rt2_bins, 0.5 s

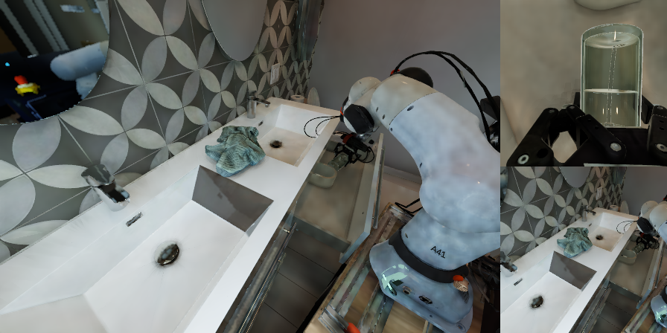R 400 -520 -233, 14 30 -94, 99 -4 14, 71. Camera 124 445 446, 58 -50 -65, -66 -75 0

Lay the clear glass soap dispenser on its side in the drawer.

0 128 127 128 128 128 128 1
